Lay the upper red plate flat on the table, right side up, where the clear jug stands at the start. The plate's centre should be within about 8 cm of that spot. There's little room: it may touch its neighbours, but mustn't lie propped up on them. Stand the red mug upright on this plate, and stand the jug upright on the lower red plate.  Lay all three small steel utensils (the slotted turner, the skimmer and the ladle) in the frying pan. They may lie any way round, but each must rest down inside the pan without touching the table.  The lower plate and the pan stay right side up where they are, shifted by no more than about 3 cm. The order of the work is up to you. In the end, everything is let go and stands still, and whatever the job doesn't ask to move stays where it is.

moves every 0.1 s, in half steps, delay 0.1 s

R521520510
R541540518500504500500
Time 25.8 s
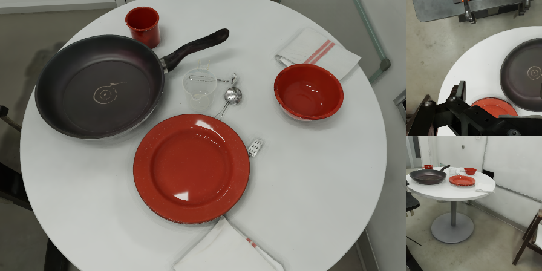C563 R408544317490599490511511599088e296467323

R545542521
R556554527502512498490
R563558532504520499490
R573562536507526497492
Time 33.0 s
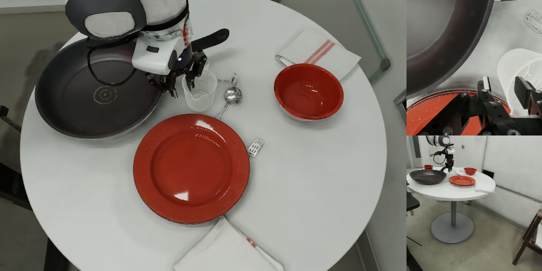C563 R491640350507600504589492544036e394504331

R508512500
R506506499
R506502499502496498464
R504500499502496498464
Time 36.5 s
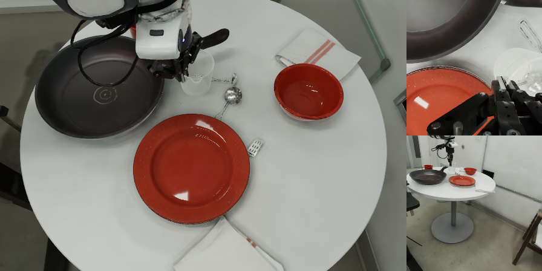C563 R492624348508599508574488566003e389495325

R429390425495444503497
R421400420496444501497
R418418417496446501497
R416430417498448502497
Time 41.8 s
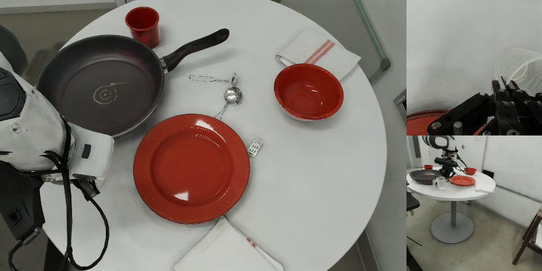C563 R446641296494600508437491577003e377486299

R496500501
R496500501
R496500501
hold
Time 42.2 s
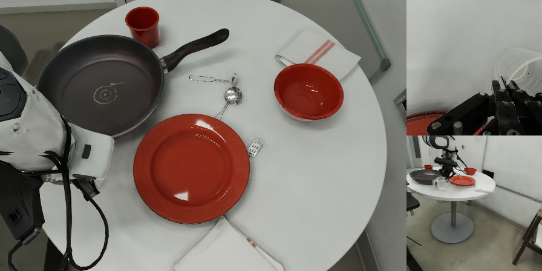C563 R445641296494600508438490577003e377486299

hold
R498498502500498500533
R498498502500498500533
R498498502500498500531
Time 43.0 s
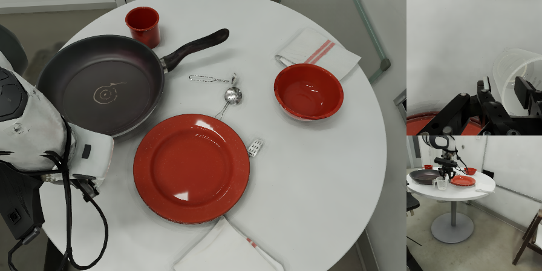C563 R445641296493599508437490577036e377486299

hold
hold
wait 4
R500468500
R500440498
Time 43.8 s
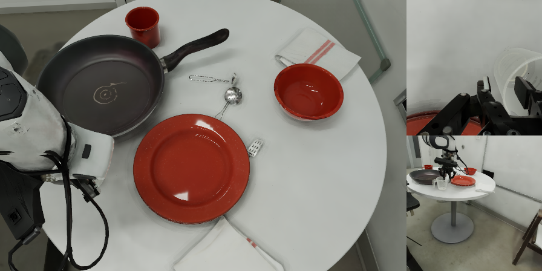C563 R445641296494600508437490577036e377486299

R524432515500494500500
R539436530500490502500
R547450541500490502500
R562474550500488502500
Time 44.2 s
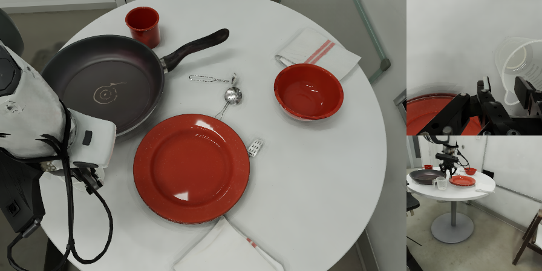C563 R450634298496600507435492576036e374483301

R571496554498490502500
R579510556497490504500
R560518540497494504500
R564526537497494506500
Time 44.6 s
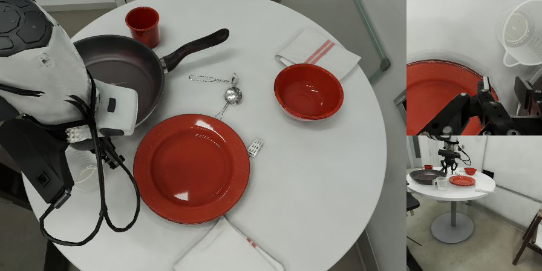C563 R459630306497600506430494571036e376484304

R569530533497494506500
R580530538495492505500
R566526529497496504500
R569528531495496503500
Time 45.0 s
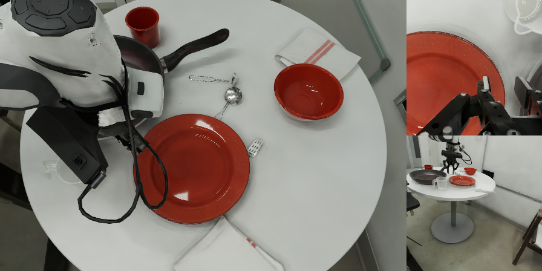C563 R467632313498600506427494568036e381488306

R571528534495494503500
R582530540493492503500
R566526529495496505500
R569528531495496505500
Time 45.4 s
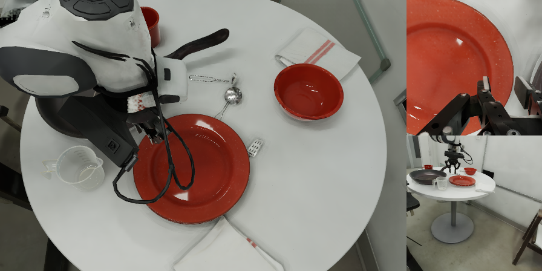C563 R476633319499600505424496564036e387494308

R573530532493494503500
R582530538493492503500
R566528529493496503500
R569530531493496503500
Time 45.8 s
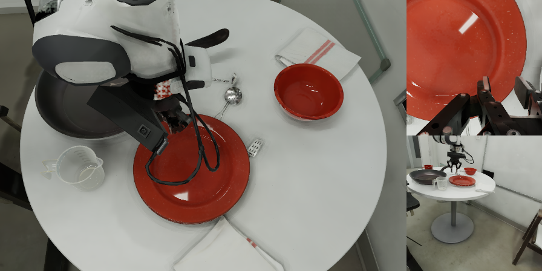C563 R486635326499600504421497561036e392500310

R573532532493494503500
R584532538493492503500
R566528527493496503500
R568530529493494503500
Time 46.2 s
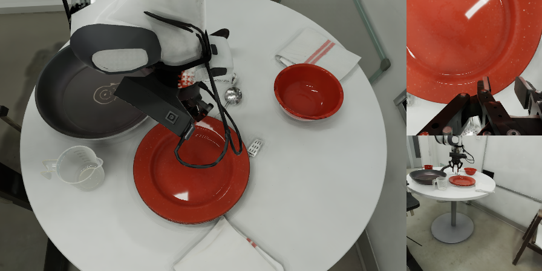C563 R496637333500600504418498557036e397508314

R564530526493494503500
R567528525493494503500
R563528524494494501500
R554526518494494501500
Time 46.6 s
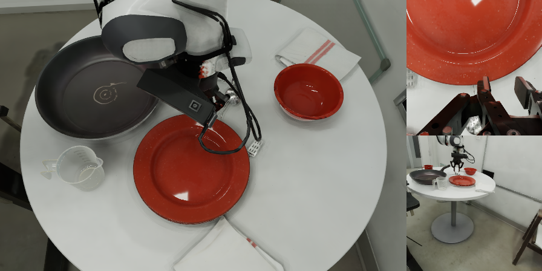C563 R502638338500600503417498555036e400515317

R544526512493494503500
R537524507493496503500
R532522504495496503500
R528520503495494503500
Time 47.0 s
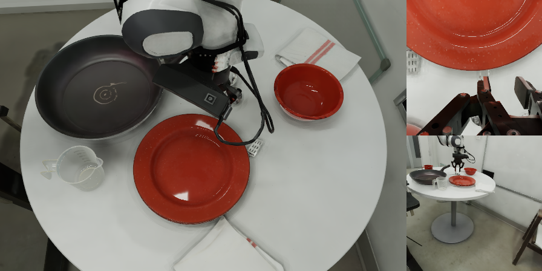C563 R508640341501600502416499554036e402521319

R524518502495494503500
R524518502495494503500
R522518504495496503500
R516518501495496503500
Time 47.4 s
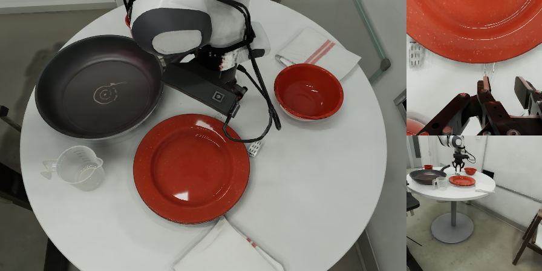C563 R511640343501600502415499553036e403525321

R511516498495496503500
R507516495495496503500
R505514493495496503500
R503514493495496503500
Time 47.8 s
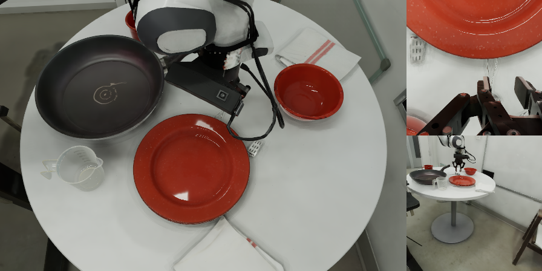C563 R512641343501600502415500553036e404527322

R501512492495496503500
R503512494
R503508496
R502504498
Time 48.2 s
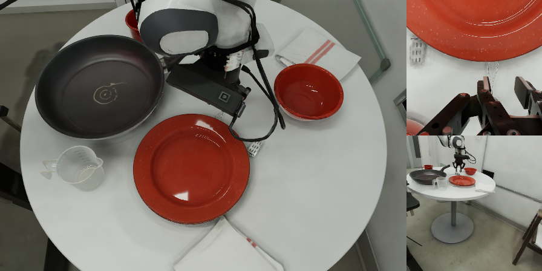C563 R512642343500600501414499552036e404529322

hold
hold
hold
hold
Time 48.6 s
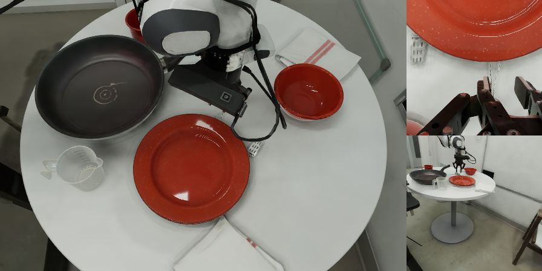C563 R513643343500600500414500551036e404530323

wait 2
R498522498500502500500
R499540494
R499554494500504500500
R503548496
R508544500
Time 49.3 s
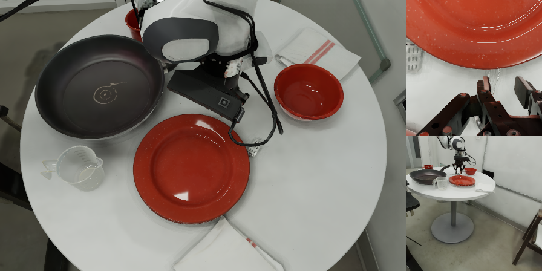C563 R511647341498600500414498552036e404532323

R514536503
R516532503501504494500
R515528505501502494500
R515528505501502494500
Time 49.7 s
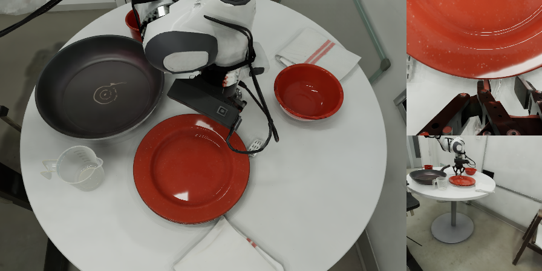C563 R511652341497600500415498552036e405536323

R515524505
R516522503
R516520503
R516518503
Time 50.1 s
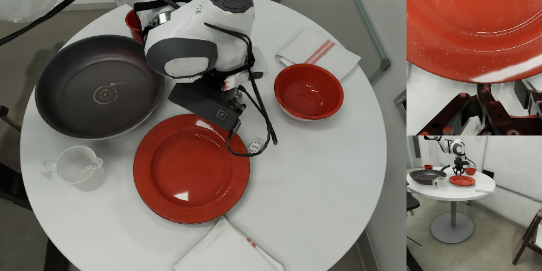C563 R511655341497600500415498553036e405539323

R513516505
R513512505
R513508505
R514506503501502494464
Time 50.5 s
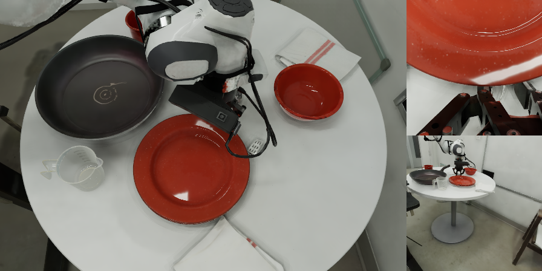C563 R511656341497600500415498553036e405540323

R512506502501502496464
R512508502501502496467
R507508503501502496477
R505508505500502498487
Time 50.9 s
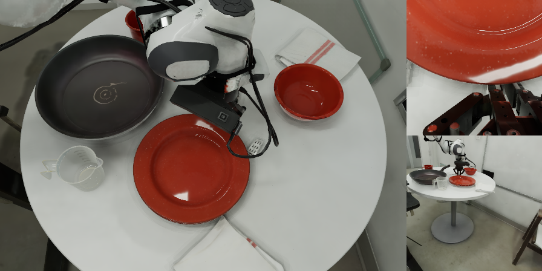C563 R512656341499600500415499553013e405541323

R501508504500502498488
R499508504500502498488
R500508502500502500488
R498508502
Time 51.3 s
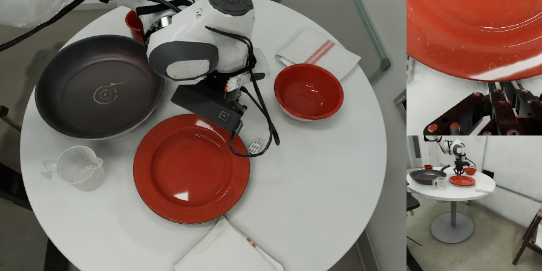C563 R513656341500600500415500553012e405541324

R498508502
R496508501
R496508501
R496508501
R496508501
R496508501
R498508502
R496508501
R496508501
R496508501
R496508501
R496508501
R496508501
R496508501
R496508501
R496508501
R503500505
R508492510
R527490521505500497490
R541488532507500493490
R553486541515502487490
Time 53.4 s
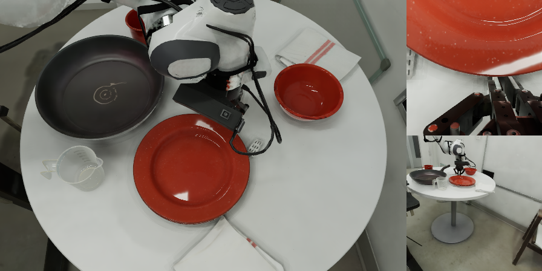C563 R515656342501600500415501553012e405543325

R561484546524502480490
R566476547531500477490
R569470546533498476490
R541426528518504491490
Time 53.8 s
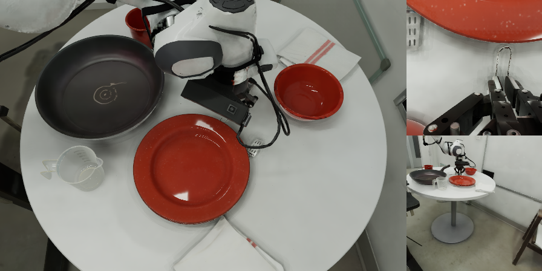C563 R523655349511599507416505554012e405548326

R513386515500510508490
R462360505488520520490
R420348503480528531490
R419380497483522527490
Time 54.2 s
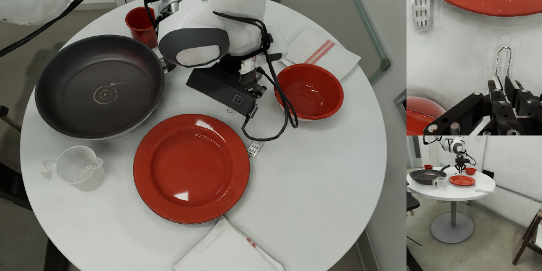C563 R525646352511599508419504559012e405546327

R399410487486524522490
R387440475491526517490
R369456469493530515490
R383462472496524511490
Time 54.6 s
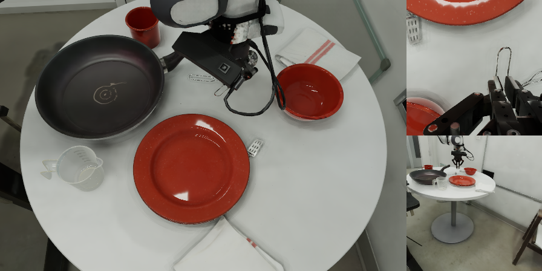C563 R517636353504600502427502568012e404530328

R379462475499522508490
R372462478499524506490
R363464480499526504490
R377464483499522504490
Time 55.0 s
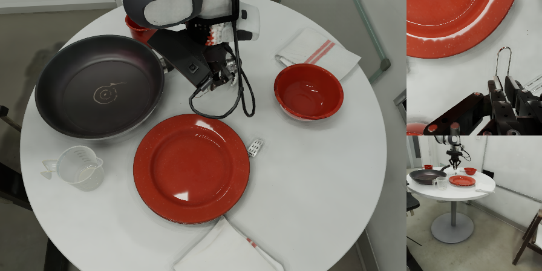C563 R506636351502600500435501576012e401517326

R373464484501522504490
R370464486501524504490
R364466487501526504490
R382466488502522502490
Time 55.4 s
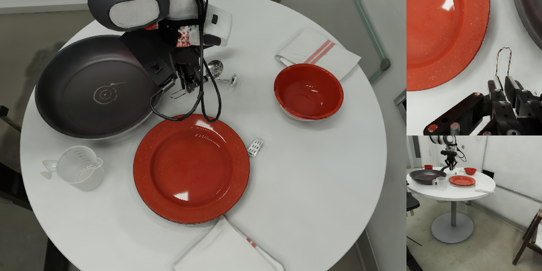C563 R493637350501600499444501583012e396506326

R378464487502522502490
R376464489502524502490
R366466487502526502490
R384466490502522502490
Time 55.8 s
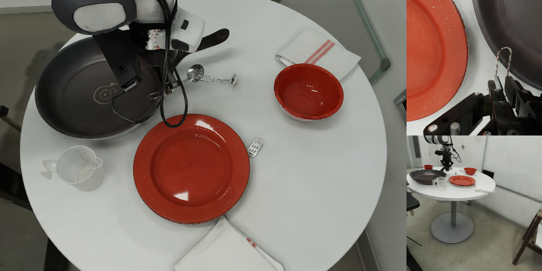C563 R481637349500600500453500588012e392498325

R382468490500522502490
R379468491500524502490
R371470492500526500490
R387468493500520500490
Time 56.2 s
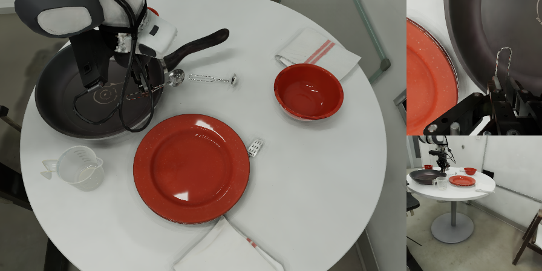C563 R468638348500600500463500593012e387492326

R383474492500522500490
R381480492500524502490
R374488490500526502490
R392486492500522502490
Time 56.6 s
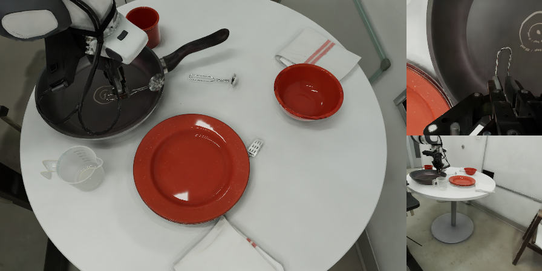C563 R456639347500600500473500596012e383487327

R401504494500522500490
R412516493500522500490
R418526495500522500490
R425528496502520500490
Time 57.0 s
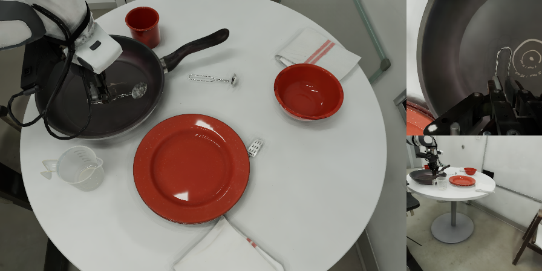C563 R445643346500600499484501599012e381486329

R443518499502516500490
R457518500502510502490
R469516500500508502490
R473516501
